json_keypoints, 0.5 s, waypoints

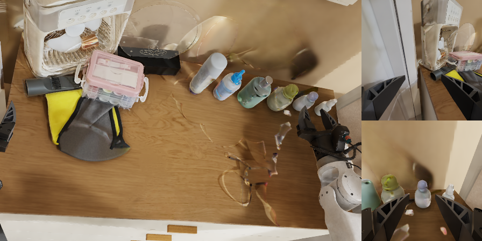R 582 -473 63, 97 2 -23, 2 -100 -2, 58. L 463 330 99, 93 -21 -29, -23 -97 -3, 90. Camera 131 207 873, 39 -31 -87, 1 -94 34
{"right": {"points": [465.6, -475.8, 89.7, 581.9, -434.7, 63.3, 583.1, -512.2, 62.0]}, "left": {"points": [350.9, 354.9, 133.7, 450.3, 276.2, 97.2, 475.4, 383.0, 100.3]}}

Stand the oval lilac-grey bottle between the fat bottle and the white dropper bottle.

{"right": {"points": [414.7, -476.9, 112.0, 530.6, -421.2, 84.2, 532.3, -529.2, 84.3]}}
